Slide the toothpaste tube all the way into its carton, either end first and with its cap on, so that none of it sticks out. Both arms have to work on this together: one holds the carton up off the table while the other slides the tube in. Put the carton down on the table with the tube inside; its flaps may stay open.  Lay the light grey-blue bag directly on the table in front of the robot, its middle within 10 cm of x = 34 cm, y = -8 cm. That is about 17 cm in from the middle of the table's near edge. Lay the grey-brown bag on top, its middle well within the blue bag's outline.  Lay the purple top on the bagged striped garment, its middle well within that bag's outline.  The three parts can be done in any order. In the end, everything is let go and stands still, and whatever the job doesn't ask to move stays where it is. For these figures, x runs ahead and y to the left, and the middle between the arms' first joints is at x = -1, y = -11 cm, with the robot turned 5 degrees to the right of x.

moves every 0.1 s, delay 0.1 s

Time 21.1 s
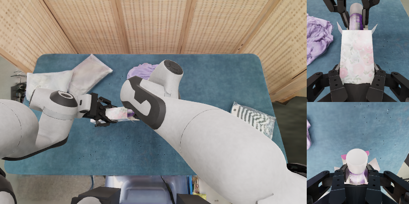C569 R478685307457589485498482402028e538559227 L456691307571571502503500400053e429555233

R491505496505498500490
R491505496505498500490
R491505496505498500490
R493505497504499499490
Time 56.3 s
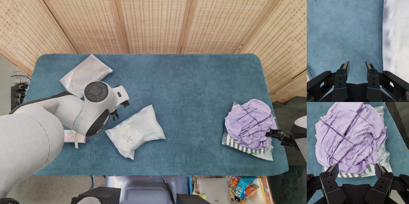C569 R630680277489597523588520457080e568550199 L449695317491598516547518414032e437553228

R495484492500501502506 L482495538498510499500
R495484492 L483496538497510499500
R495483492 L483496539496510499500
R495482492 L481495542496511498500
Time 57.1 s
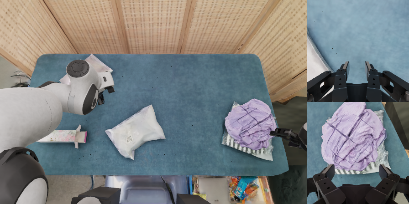C569 R630673276488596524588521457085e567549191 L432696335492599512532514406032e436559241

R496485495 L487494537496509497500
R497485495 L486494539496510497500
R497485495 L485495541496511497500
R498485495 L482494544496512497500
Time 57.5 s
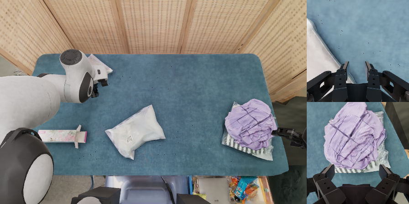C569 R629669276488596524588522457085e566549188 L424697344492599509524511404032e434563248

R498487495 L487494539497509496500
R498487495 L486495540497509496500
R498488495498502501500 L488496539497510496500
R498489495498502501500 L489496538497510496500
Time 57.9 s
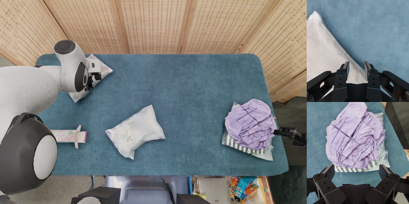C569 R629667276488596524588522457085e565549186 L416699353491599507517508402032e432568254

R499490495 L491495536497509495500
R499492495 L495494531498507495500
R499492495 L498493527499506495500
R499493495 L501492524499506495500
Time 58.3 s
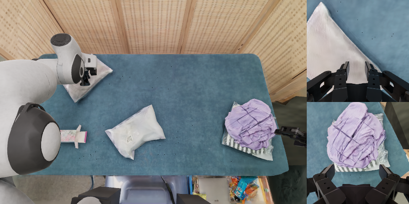C569 R629665276488596524587522457085e565549185 L410701360491600505510506401032e429574259

R499493495 L503491521499505495500
R499493495 L504490520499505495500
R499493494 L504489519499505495500
R498494494 L504489518499504495500
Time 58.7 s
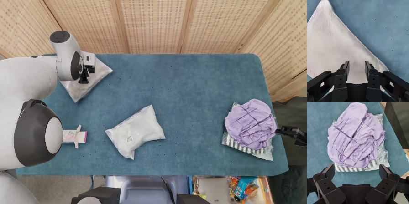C569 R629664276488596524587522457085e565549185 L409702362491600504508504400032e429576262

R498494494 L504489518499504495500
R498494495 L505488517500504494500
R498495495 L507488514500504494500
R499495495 L508487512500503494500
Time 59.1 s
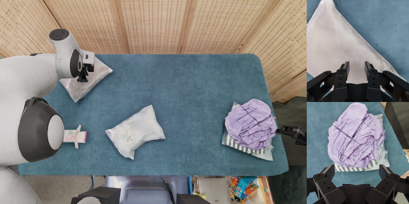C569 R629664276488596524587522457085e565549184 L407702365491600503506504400032e428578263

R499496494 L509487510500502495500
R499496494 L510486510500502495500
R499496495 L511486509500502495500
R499497497 L509487508500502495500
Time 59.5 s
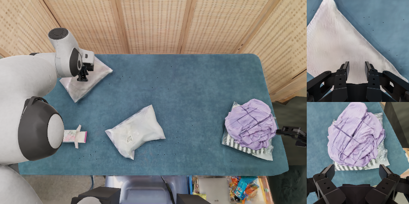C569 R629663275488597523587522455085e564549183 L409701366494600503505503400032e427578263

R499498499 L505491505500502497500
L501495502
L500498499
L500500498
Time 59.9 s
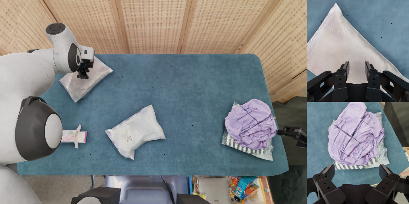C569 R629662274487597523587522455085e564549183 L409699368496600503504503400032e427578263

L501500497
L501500498
L500500498
L500500498
L500500498
L500500498
L500500498
L500500498
L499509494
L498519491
L498528492
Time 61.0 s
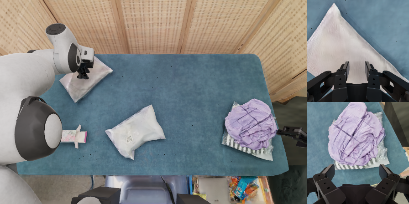C569 R629662274487597523587522455085e564549183 L410701366496600502504502400032e426579264

L498533497
L498527502
L498519506
L499510507503499500500
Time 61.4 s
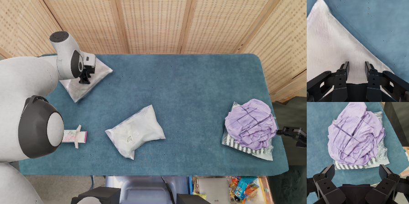C569 R629663274487597522587522455085e564549183 L409707363496600501504501400032e426580265

L499506507503499500468
L499506507503499500468
L499506506503499500472
L499507504502499500482
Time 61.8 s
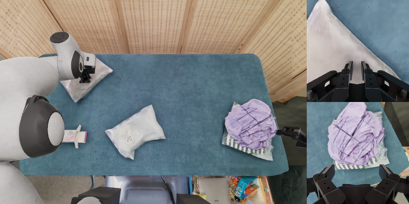C569 R629663274487597522587522455085e564549183 L409707365496600503504503400010e426580265

L499508502501500500490
L499506502500500500490
L500503502502500502490
L500500501504500504490
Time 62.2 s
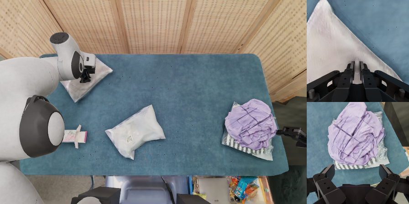C569 R629663274487597522587522455085e564549183 L409707365496600504504504400010e427580265

L502495499508500509490
L504489496510500512490
L505483492511500516490
L506478489512499516490
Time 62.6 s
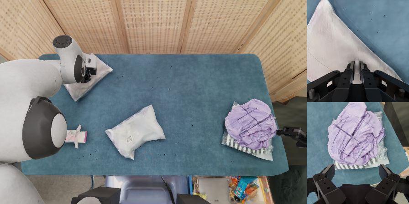C569 R629663274487597522587522455085e564549183 L410706366489599513503513401010e430579264

L505477489510499514490
L504477489509499512490
L501480490505499508490
L499482491503500505490
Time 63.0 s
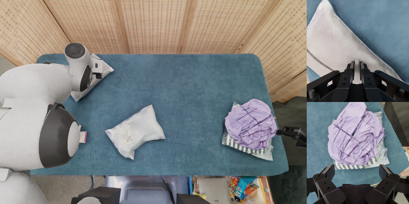C569 R629663274487597522587522455085e564549183 L412704365477595522502523403010e437576261

L498485493502500503490
L496486494
L496487495
L497487495
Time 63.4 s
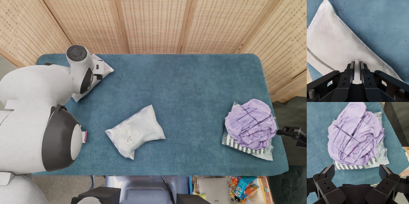C569 R629663274488597523587522455085e564549183 L412703364477594523501524403010e438575260

L498488496
L500491497
L500495498
L500498499
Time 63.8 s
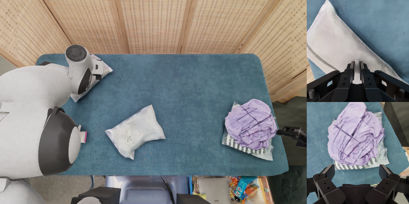C569 R629663274488597523587522455085e564549183 L411700363475594524501525403010e439573258

hold
hold
hold
L503490498496500497490
L506480496493500494490
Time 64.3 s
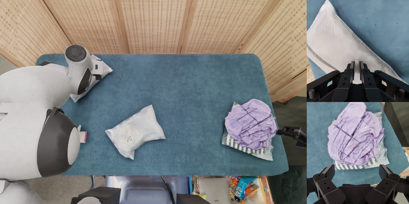C569 R629663274488597523587522455085e564549183 L411700363475594523501524403010e438572257

L512461493488501488490
L517446492485502482490
L520435490483503478490
L523430489483504477490
